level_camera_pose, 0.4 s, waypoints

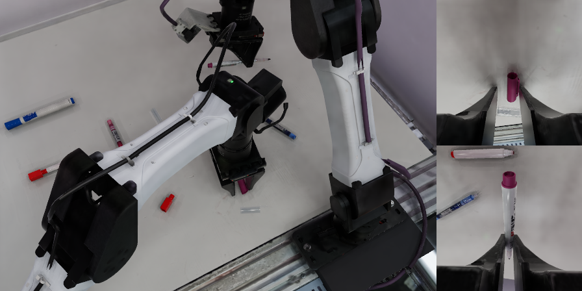R 52 641 579, -12 96 -25, -32 20 93, 9. L 36 703 327, 1 100 9, 95 -4 32, 27. Camera 718, 0 86 50, 100 0 0
R513660395488596475468520593009 L509676332501600509595496532027

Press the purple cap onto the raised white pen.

R513660395489596474468521592000 L511676333503599512594493532000
